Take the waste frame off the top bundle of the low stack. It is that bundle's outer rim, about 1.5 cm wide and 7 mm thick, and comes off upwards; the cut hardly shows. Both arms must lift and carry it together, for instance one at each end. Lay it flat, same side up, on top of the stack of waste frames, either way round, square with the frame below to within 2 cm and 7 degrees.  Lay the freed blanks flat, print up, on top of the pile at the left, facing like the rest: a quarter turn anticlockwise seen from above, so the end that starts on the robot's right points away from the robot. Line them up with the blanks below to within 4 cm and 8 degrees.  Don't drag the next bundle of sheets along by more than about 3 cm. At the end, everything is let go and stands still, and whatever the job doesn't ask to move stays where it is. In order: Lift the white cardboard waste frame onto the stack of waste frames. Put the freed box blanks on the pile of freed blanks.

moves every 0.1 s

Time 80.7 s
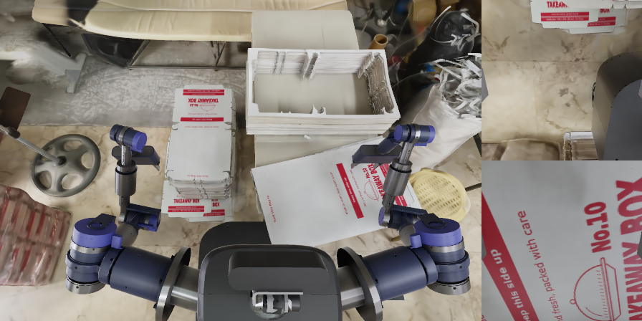C568 R625785357501600500600499499090e633769299 L389785358500600496600500499090e382770303

R503500499500500502460 L505502500500500499460
R508499497500500503460 L509506498501499498460
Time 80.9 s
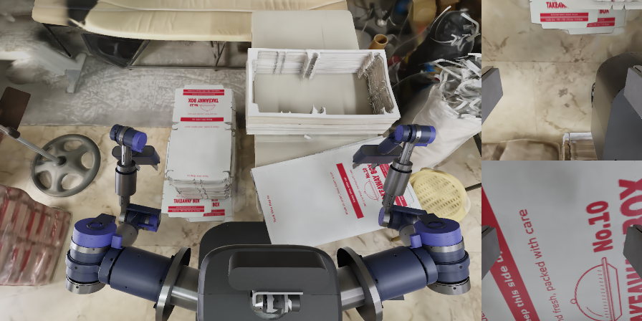C568 R625785357499600500600501500064e633769298 L390785358501600497600499500063e383770303

R514498495500500505464 L519511497502498495460
R519497493500499508482 L527515497502498493477
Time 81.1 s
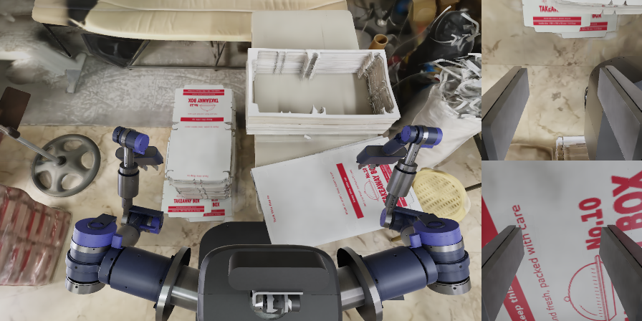C568 R628785356494600500600506501042e635769297 L395788359505600499600495501037e386771300

R525496491501499512492 L537521497503498491491
R529496489501498514500e529497484 L544525496504497489500
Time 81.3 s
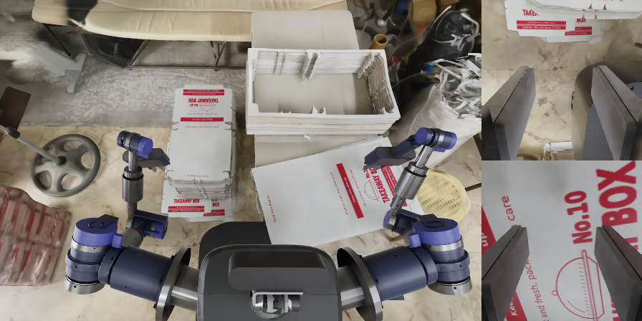C568 R632784354484599501599516503038e639769295 L404792359512599502599488503033e390774295

R533496488501498515500e533496483 L549527494504496488500
R536496487501498516500 L552527494504496488500
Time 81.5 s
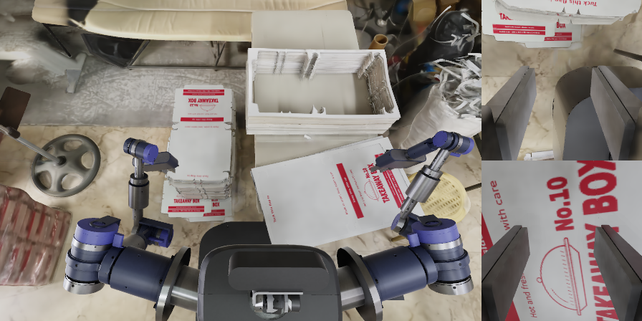C568 R639783352472596502596527506038e646768291 L414797358520598506598479505032e396776288

R536495487501498517500 L553527491504496487500
R535495487501498517500 L552526488504496487500
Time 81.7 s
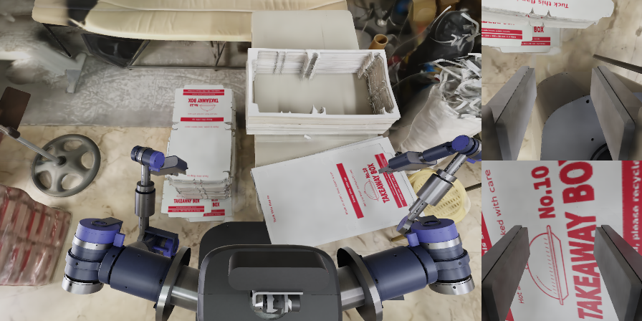C568 R646783350460592502591540509038e650767289 L426803357529595510595470507032e402778279

R535495487501498517500 L552525483504496487500
R535495487501498517500e534487486 L552524480504496487500e508503444
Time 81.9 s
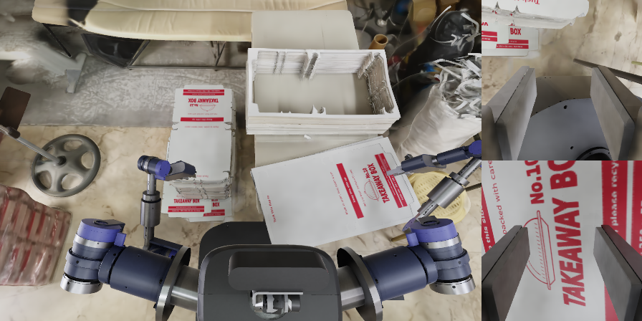C568 R653782347448586502585551511038e656765287 L437808354538591515591460509032e406779268

R535495488501498516500e536486485 L551523478504495488500e499500442
R535495488501499516500 L550522475504496488500
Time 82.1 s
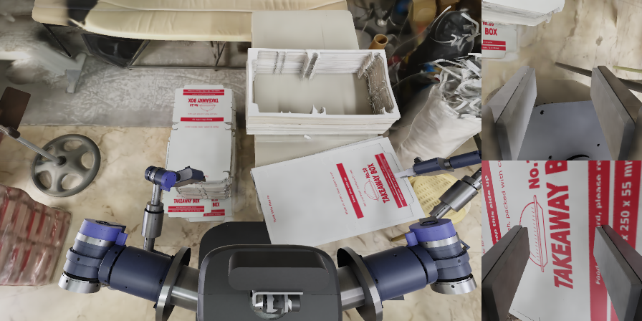C568 R660781344438578502578561513038e663762284 L448812351545587519587452511032e406779256

R532496489501501515500 L549518472504496487500
R530497490502503515500 L548515470504495487500e501489440
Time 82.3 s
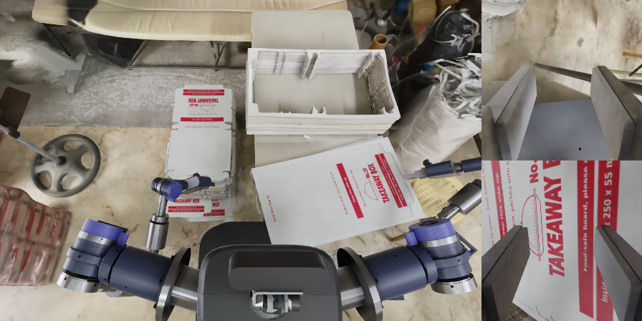C568 R666780342429571504570570514038e667760282 L459815345553581524581443512032e409777244

R527499492503506514500e520490485 L546510465504495487500e492485439
R525500493503509513500e517493482 L543506460504496487500
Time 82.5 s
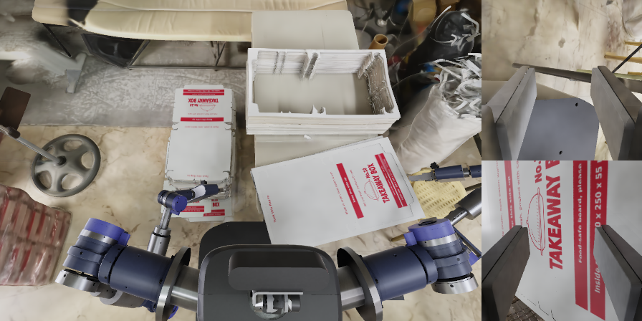C568 R671780341422562510563577513038e671758279 L469817339560575529575435512032e408774231

R524501493503511513500 L541500458504495487500
R522502494503511513500 L540496456504495487500e493471439
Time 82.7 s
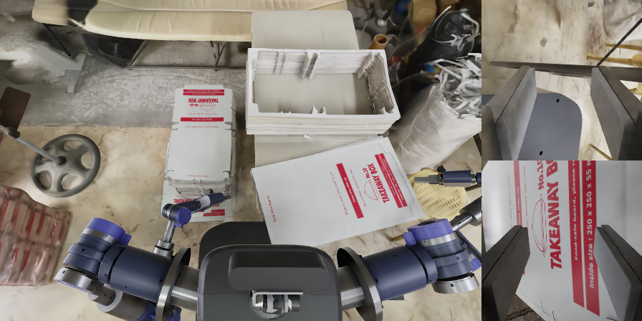C568 R676781340418554518556582510038e673757276 L478816330566567534568427512032e409768218

R521503495503512513500 L537491455504495486500e480469444
R522503496504512513500 L533488454504495487500
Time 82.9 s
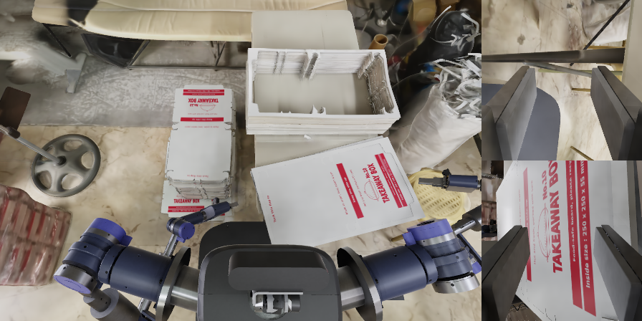C568 R680781339415545527549587508038e674757274 L486814322571559538560421512032e406762207

R521503495504512513500 L527480455504495486500
R521503495503512512500 L524473457504495486500e468467461
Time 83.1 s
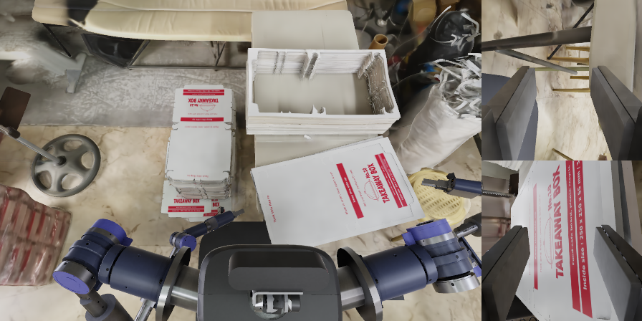C568 R683782338414538534543590507038e675756273 L491810315575551542552415511032e405756199

R518504495503511512500 L519469459504494486500e456471470
R516504495503510512500 L518467460505495486500
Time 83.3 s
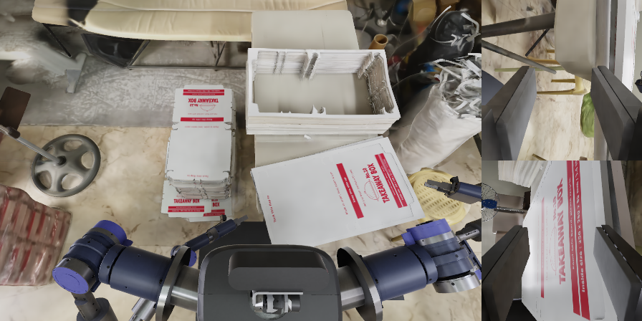C568 R688783337414527544533594506038e676756271 L497801305579539548540409509032e394749192

R510506495502509510500 L517471467505494487500
R505508496501508509500 L518475474504494488500
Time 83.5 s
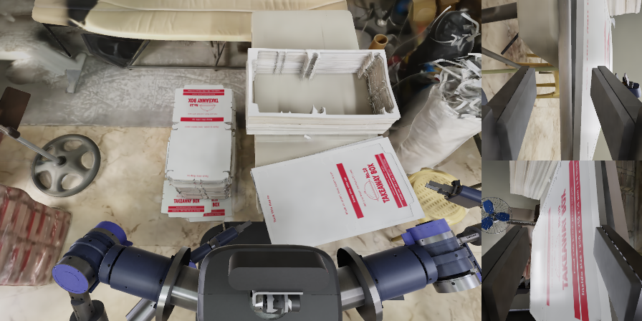C568 R689784337416520550527596506038e676756269 L501795299580529553530405507032e387746190

R499510496500506508500 L520485483503495490500
R495511496500505507500 L520493491503495492500
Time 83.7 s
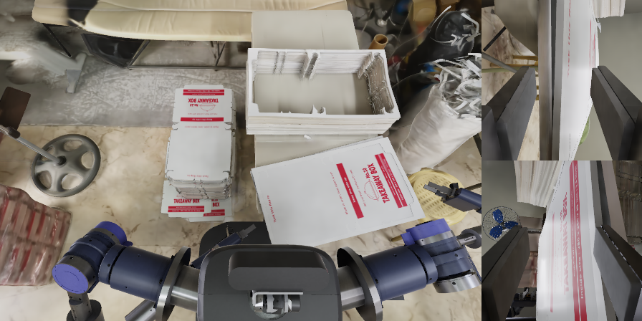C568 R689787336417516553522597505038e674757268 L505793295579523556523403506032e383747192

R494510497500504505500 L517497498503495494500
R495509498499503504500 L515500502502496495500
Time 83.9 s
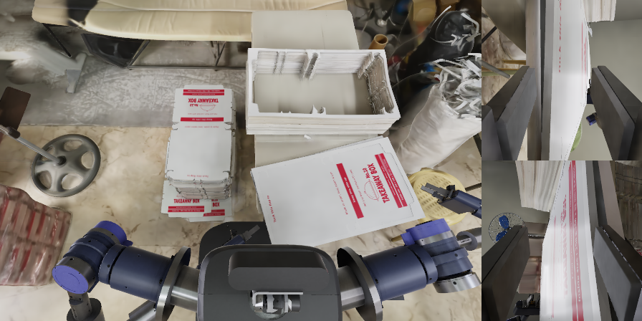C568 R688789336418513556518598505038e672759267 L509792295578518559519402505032e382750195

R497505498499502502500 L510501503502497497500
R498503498 L506500502
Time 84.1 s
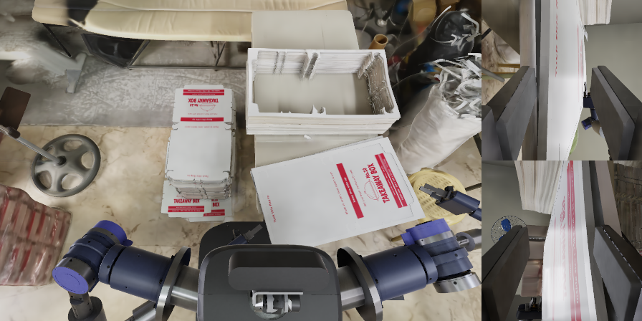C568 R687790336419512557517598504038e671760266 L511793295578516561518402504032e382752197

R499501499 L502499501
hold
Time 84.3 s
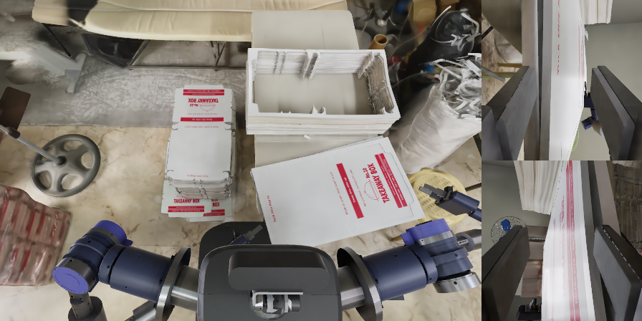C568 R687790336419512557517598504038e671760266 L511793295578516561518402504032e382752198

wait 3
R498501499 L500502500
R497503499 L502503501
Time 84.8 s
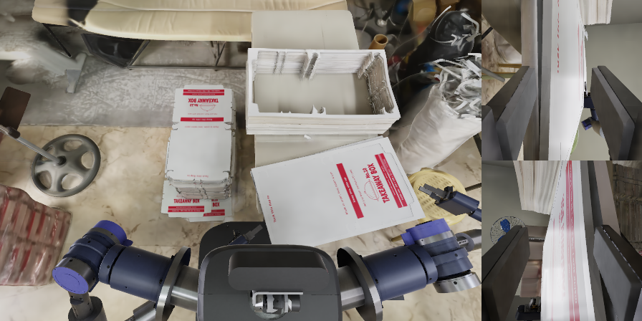C568 R686790336419512557517598504038e671760266 L511793295578516561518402504032e382753198

R492505498 L503506502
R488506498 L505509502
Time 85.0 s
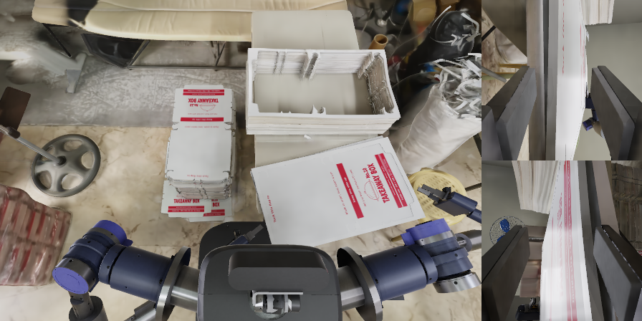C568 R685792335419512557518598504038e669762266 L512795296578516561518402504032e382754199

R484504497 L505509502
R483502496 L505509502
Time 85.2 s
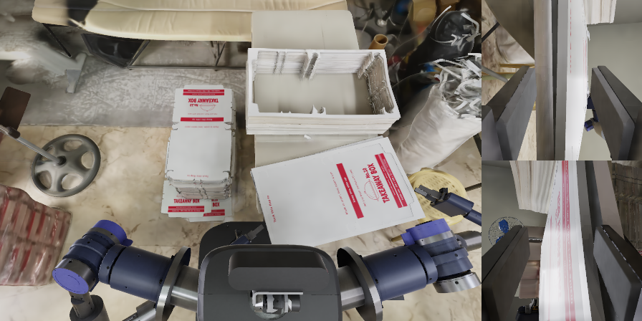C568 R682792335419513558518598504038e665764265 L513797296578516561518402504032e383755200

R483501496 L503506502
R483501495 L501503501
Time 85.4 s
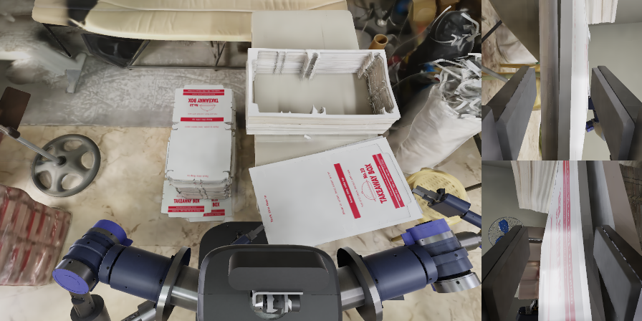C568 R679792334420512558518598504038e661766264 L513798296578516561518402504032e383756201

R489500497
R493500498
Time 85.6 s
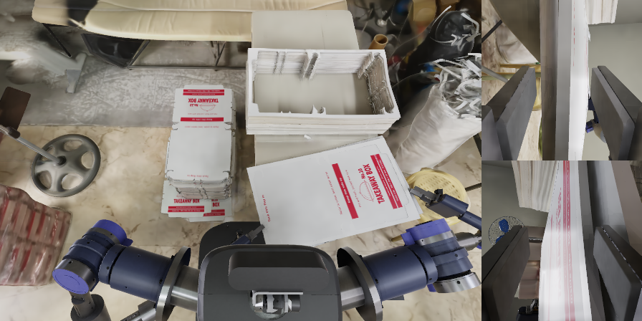C568 R677792334419512558518598504038e659767264 L514798296578516561518402504032e383756201

R497500499 L500499500
hold
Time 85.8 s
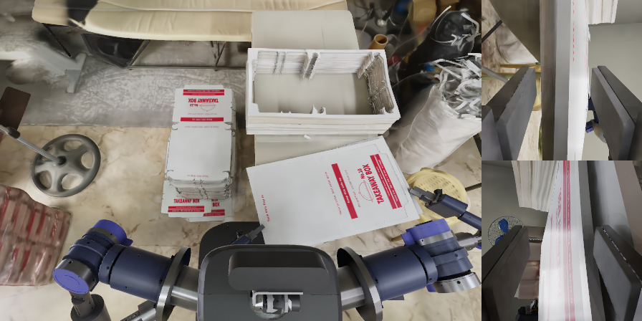C568 R676792334420512558518598504038e659768264 L514798296578516561518402504032e383756202

L500499500500500499468
L500499500500500499468
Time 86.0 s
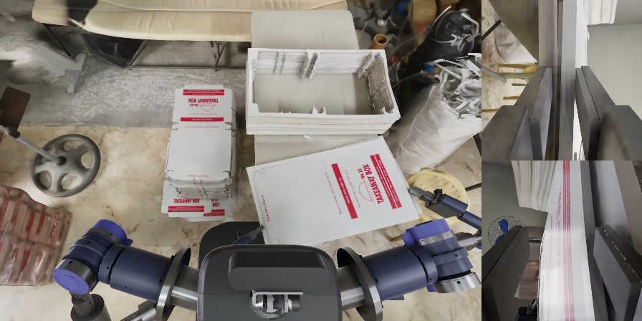C568 R676792334419512558518598504038e659768264 L514798296578516561517401504011e383756202

L500499500500500500486
L500499500500500500491
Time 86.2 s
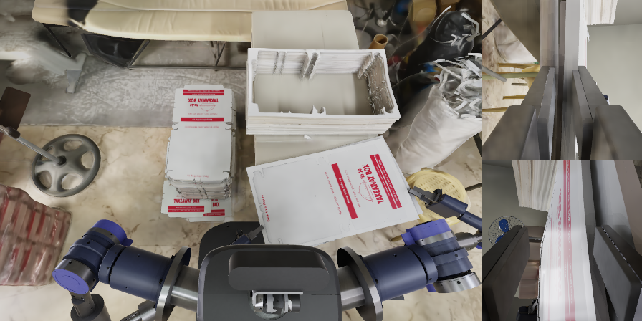C568 R676792333419512558518598504038e659768264 L514798296578516561516401505009e383756202

L500499500500500500491
L500500500500500500491
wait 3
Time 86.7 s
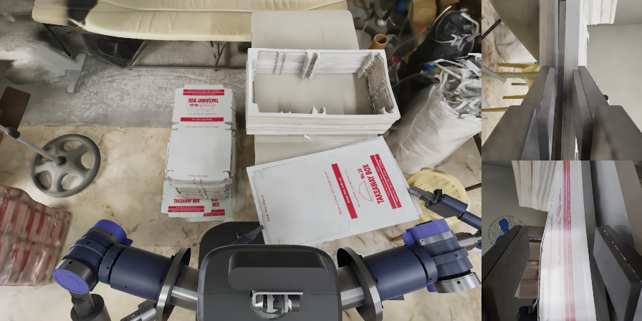C568 R676792333419512558518598504037e659768264 L514798296578516561516401505009e383756202

hold
hold
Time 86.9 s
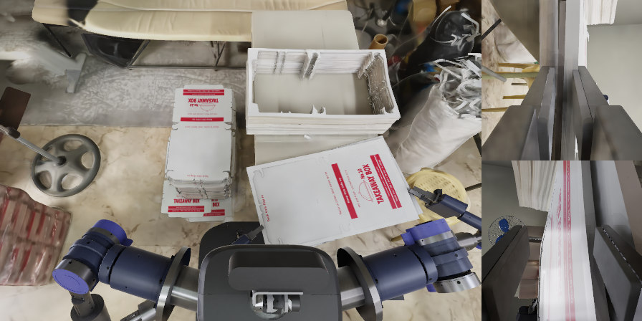C568 R676792333419512558518598504037e659768264 L514798296578516561516401505009e383756202

hold
hold
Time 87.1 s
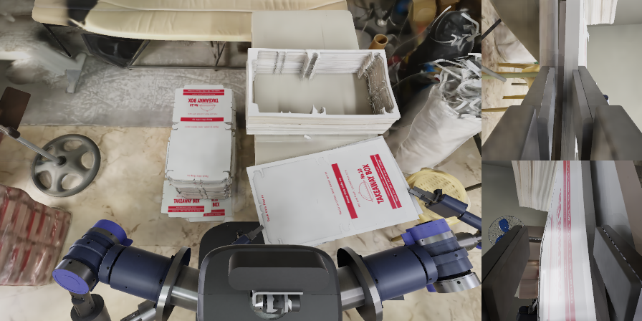C568 R676792333419512558518598504037e659768264 L514798296578516561516401505009e383756202

hold
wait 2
R503500501 L500498500
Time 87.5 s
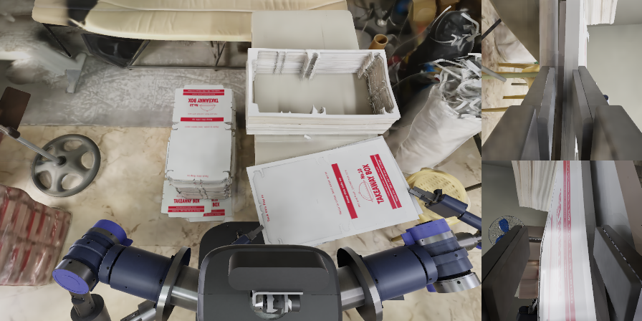C568 R676792333419512558518598504037e659768264 L514798296578516561516401505009e383756202

R506500501 L500496500
R514500503 L500490500
